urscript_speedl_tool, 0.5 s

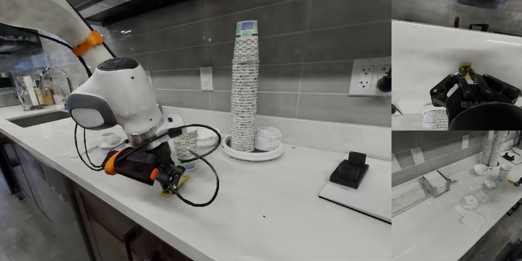R -94 317 458, 13 96 26, -86 -2 50, 28. Camera 332, -2 32 95, 100 7 0

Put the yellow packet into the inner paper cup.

speedl(in_tool([-0.009, -0.005, -0.133, 0.03, 0.16, -0.07]), a=5)
rq_move(211)
